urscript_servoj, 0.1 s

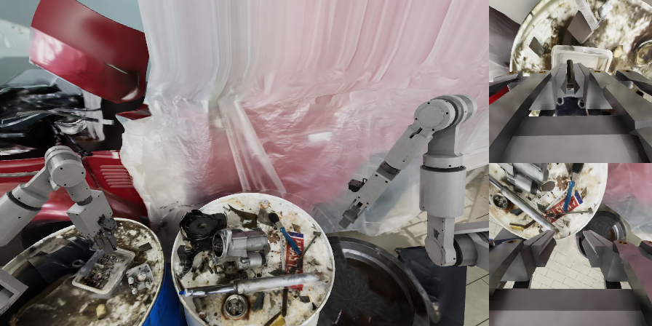R joints 148 -75 -81 -99 31 144 -16, 558 -290 269, 15 16 -98, 71 -70 0, 41. L joints 49 66 -70 -96 -46 119 53, 555 444 135, 0 0 -100, -99 17 0, 8. Torso joints 59. Base. Camera 102 2 786, 82 1 -58, 1 -100 -1
servoj([2.5775, -1.3164, -1.4170, -1.7208, 0.5364, 2.5148, -0.2861]) # right
rq_move(114) # right
servoj([0.8624, 1.1477, -1.2288, -1.6680, -0.8037, 2.0781, 0.9261]) # left
rq_move(227) # left
set_torso([0.059])
set_base([0.000, 0.000, 0.0000])

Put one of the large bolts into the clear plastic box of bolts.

rq_move(116) # right
servoj([0.8749, 1.1516, -1.2224, -1.6634, -0.7949, 2.0554, 0.9334]) # left
rq_move(255) # left
set_base([0.000, 0.000, 0.0001])
